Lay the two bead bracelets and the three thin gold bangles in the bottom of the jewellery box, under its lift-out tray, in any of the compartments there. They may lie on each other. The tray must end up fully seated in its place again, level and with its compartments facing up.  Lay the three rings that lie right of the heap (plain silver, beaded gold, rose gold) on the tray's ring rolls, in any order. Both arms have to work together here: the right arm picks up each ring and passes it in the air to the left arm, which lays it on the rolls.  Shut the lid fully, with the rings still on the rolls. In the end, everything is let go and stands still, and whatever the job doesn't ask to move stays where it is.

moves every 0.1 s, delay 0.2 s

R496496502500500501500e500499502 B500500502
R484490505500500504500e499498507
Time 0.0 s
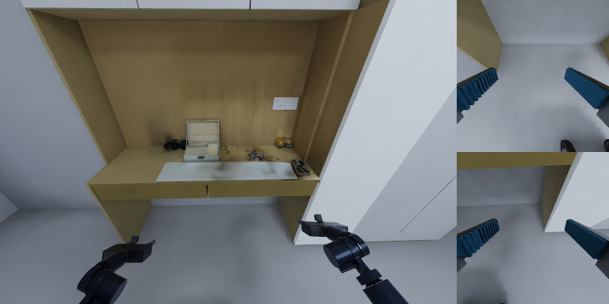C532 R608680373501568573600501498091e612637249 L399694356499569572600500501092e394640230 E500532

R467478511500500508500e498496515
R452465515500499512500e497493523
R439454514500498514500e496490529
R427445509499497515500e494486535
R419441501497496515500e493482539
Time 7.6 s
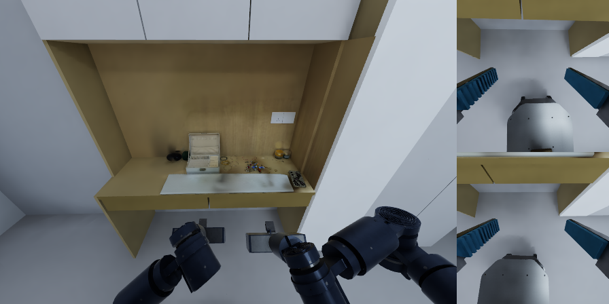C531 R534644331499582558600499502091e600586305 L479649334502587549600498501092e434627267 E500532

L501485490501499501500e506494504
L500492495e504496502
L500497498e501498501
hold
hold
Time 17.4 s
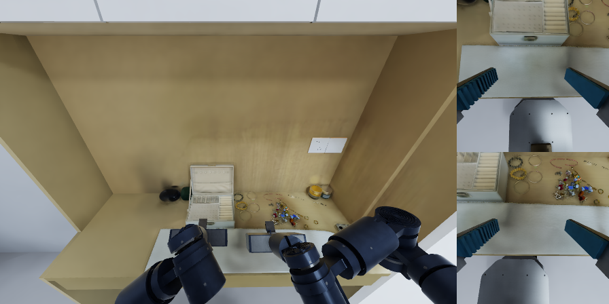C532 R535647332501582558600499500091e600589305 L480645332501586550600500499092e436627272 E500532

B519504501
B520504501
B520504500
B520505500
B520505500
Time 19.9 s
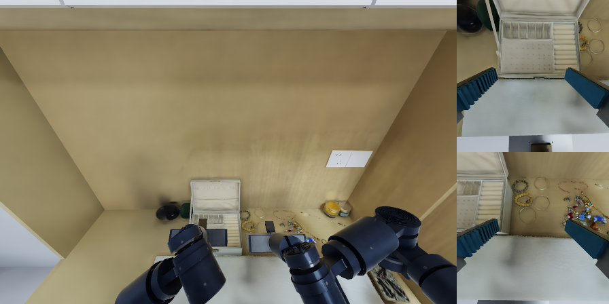C533 R534646326500582558600499500091e600588300 L480644326500586550600500500092e436626266 E500532

B520505500
B520505500
B520505501
B520505501
B520505501
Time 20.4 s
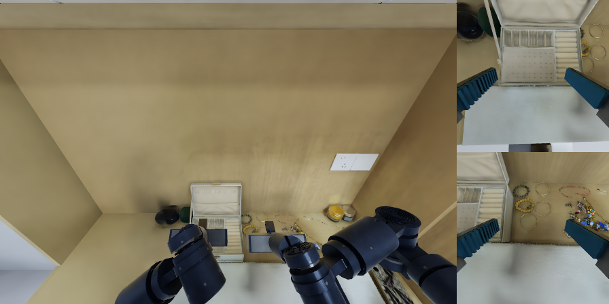C532 R536645335500582558600499501091e602587308 L482644334500586550600500500092e438625274 E500532

B515504500
B510503500
B505502500
hold
hold
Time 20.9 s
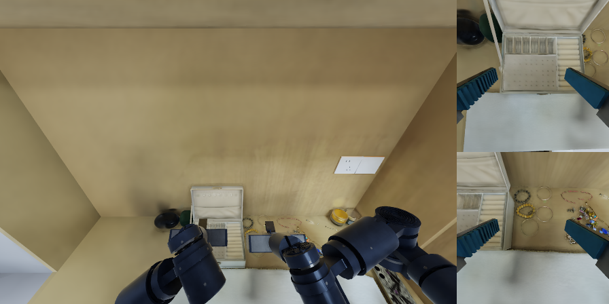C532 R533645333500582558600499502091e599587307 L478644332500586550600500501092e436625271 E500532

hold
R500500500500500500460 L500500500500500500460
R500500500500500500460 L500500500500500500460
R501500500500500500460 L500500500500500500460
R500500500500500500463 L500500500500500500460
R500499501500500500478 L500499500500500500475
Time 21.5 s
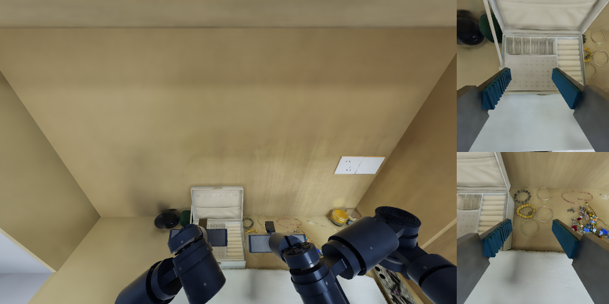C532 R537647333500582558600499501041e603589307 L482645332500586550600500500040e440627272 E500532

R500499500500500500494 L500500500500500500493
hold
hold
hold
hold
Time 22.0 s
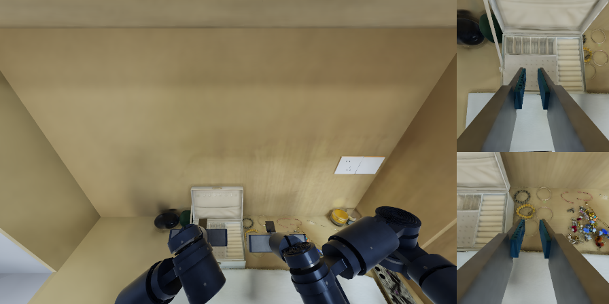C532 R537647333500582558600499501020e603589307 L482645332500586550600500500016e439626273 E500532

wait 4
L502501503499501501500e500497504
L508507511498503502500e498493511
L513514520497504503500e496488519
L514521526495504503500e494483526
L512525528492503502500e493478530
L507526528490500501500e494475530
L503524525489497499500e494474528
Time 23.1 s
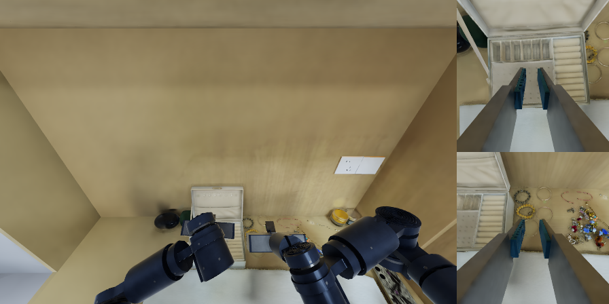C532 R537647333500582558600499501020e603589307 L489654342499591542600504494016e437620282 E500532

L500519521489496497500e494475524
L498512515492496497500e495480518
L499506509496496498500e497487511
L500502504e500494504
hold
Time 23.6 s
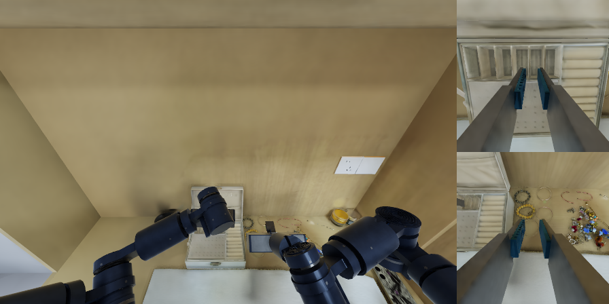C532 R537647333500582558600499501020e603589307 L489664352500596527600500500016e435610293 E500532

hold
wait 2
L499507502e499501500
L498522505e498504498
L498525504e498505497
L499513502e499502499
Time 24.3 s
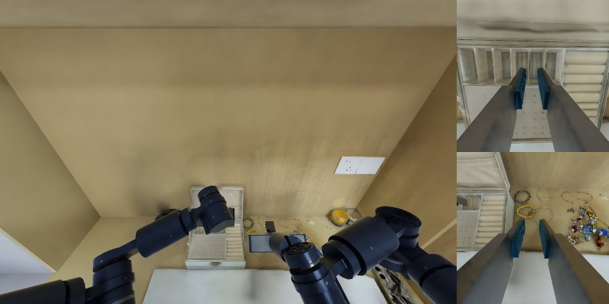C532 R537647333500582558600499501020e603589307 L489668353500596527600499501016e434609294 E500532

L499502501
hold
hold
hold
hold
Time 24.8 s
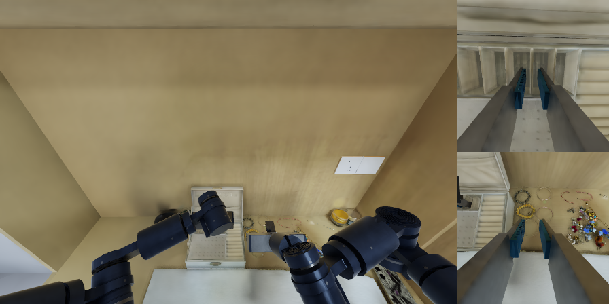C532 R537647333500582558600499501020e603589307 L488671354500596527600500501016e433610293 E500532

L500500500500500500484
L500500500500500500484
hold
hold
hold
hold
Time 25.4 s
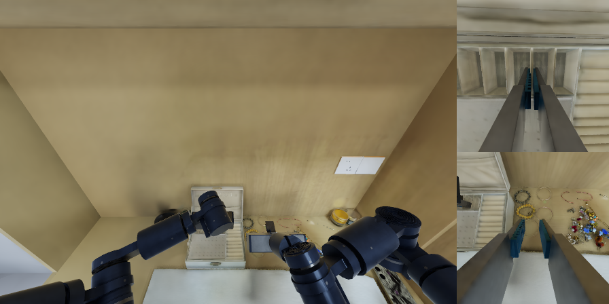C532 R537647333500582558600499501020e603589307 L488671354500596527600500501003e434610294 E500532

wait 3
L501497501
L501494501
L501490500
L501486501
L501486500
L500492500
L500492500
L500487500
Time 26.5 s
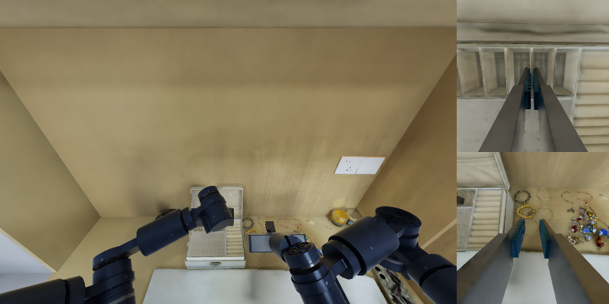C532 R537647333500582558600499501020e603589307 L488666354499596527600500501003e434608295 E500532

L500486501
L500491500
L500497500
hold
hold
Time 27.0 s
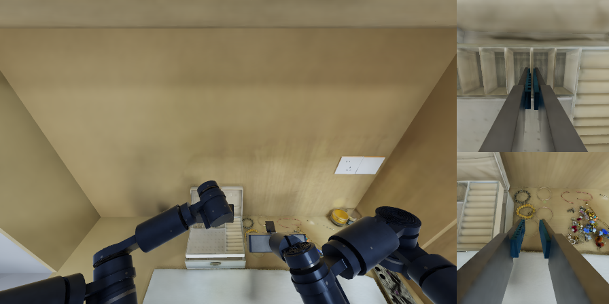C532 R537647333500582558600499501020e603589307 L488662354499596527600500501003e434607295 E500532

hold
L501500494e500502498
L501500479e499512492
L500501462e498522485
L499502453e498525481
L498501456e498522482
L498500470e499514488
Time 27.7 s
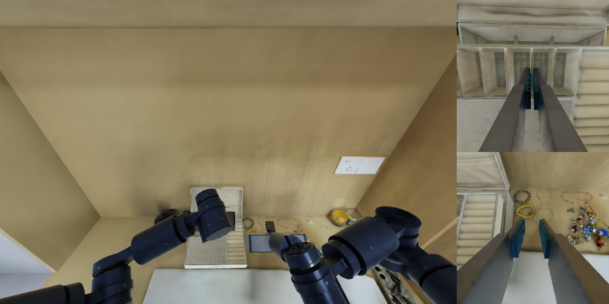C532 R537647333500582558600499501020e603589307 L489661340500596527600499501003e434613291 E500532

L499500487e500505495
L500501498
hold
hold
hold
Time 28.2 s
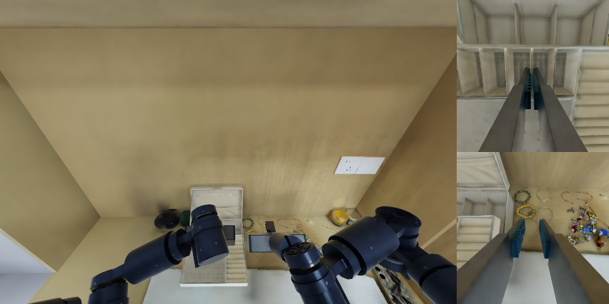C532 R537647333500582558600499501020e603589307 L489661332500596526600500501003e431619287 E500532

L493500500e496502500
L477501500e485510498
L459501501499500500497e473516495
L449501500e467519493
L451500499e469517492
L466500498e479511494
L486500499e491504497
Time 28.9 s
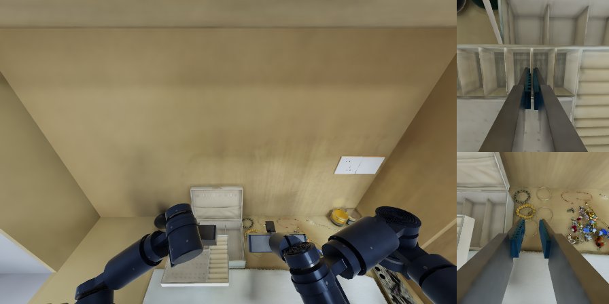C532 R537647333500582558600499501020e603589307 L468661332500597526600500500003e422625285 E500532

L498500500
hold
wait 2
R499500501500501501500e500501500
R495498504500504504500e499502499
R490497507500509509500e498504499
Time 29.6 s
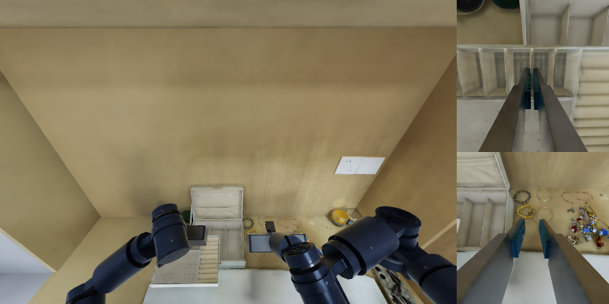C532 R537646334500582558600500500020e603589307 L465661332500597526600500501003e418627284 E500532

R486496510499513513500e497507498
R483495513498516516500e497509496
R481494515498519519500e496511496
R481493518498522522500e496513495
R482494522497525524500e495514494
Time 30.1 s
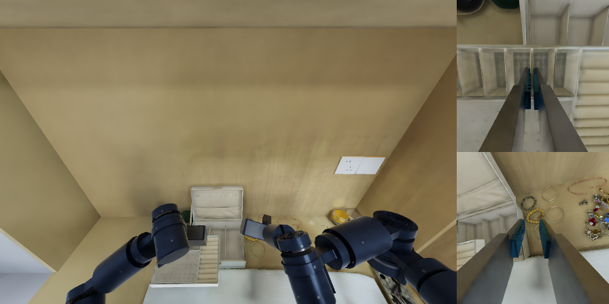C532 R530644340494582557593525473020e602593305 L465661332500597526600500501003e418627284 E500532

R485495524495528525500e494515493
R487497525494530526500e493517492
R491500526493531526500e492517491
R495504527491532526500e493517490
R500508527490533525500e492517490
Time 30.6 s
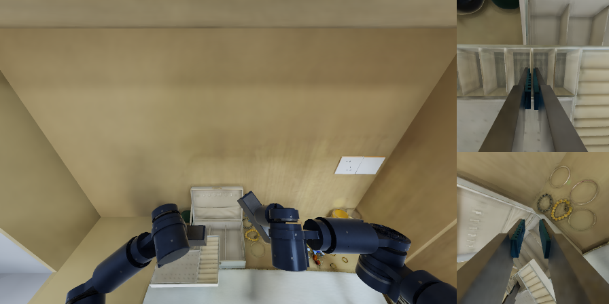C532 R522642353485582555543556429020e599601301 L465661332500597526600500501003e418627284 E500532

R504513525490534524500e492518488
R507518522490534523500e492518488
R509523519489533521500e492517488
R513528516488532519500e492515488
R513531512488530517500e493515488
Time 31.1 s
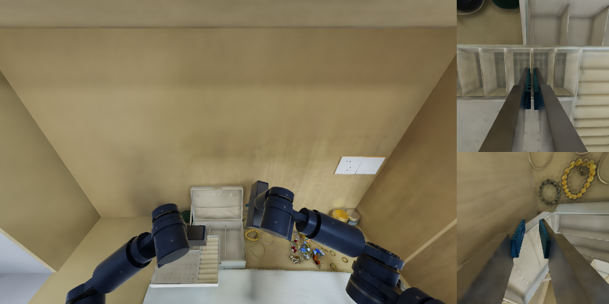C532 R525650367481584551465542416020e595611295 L465661332500597526600500501003e418627284 E500532

R513532507489528515500e493514488
R513532504490525513500e495513488
R512531501490522511500e495510490
R511528498491519508500e495508491
R508524497493515506500e496507493
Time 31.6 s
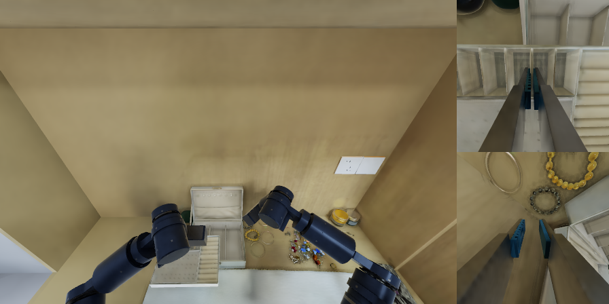C532 R532666371481589542419511442020e592618290 L465661332500597526600500501003e418627284 E500532

R505518497495511505500e498505494
R503510498497506503500e499503496
R501503499e499501499
hold
hold
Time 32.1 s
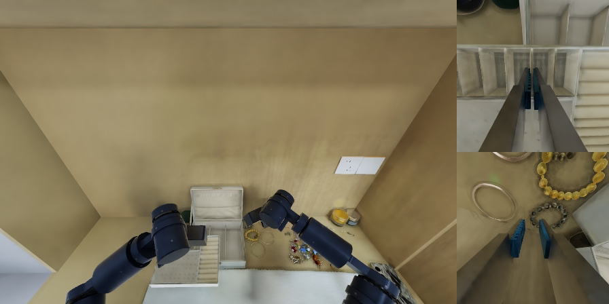C532 R535674370481590538410500456020e590620287 L465661332500597526600500501003e418627284 E500532

hold
hold
R498504504e497497502
R494511512e491492505
R494512513e490491505
R496505507e495495503
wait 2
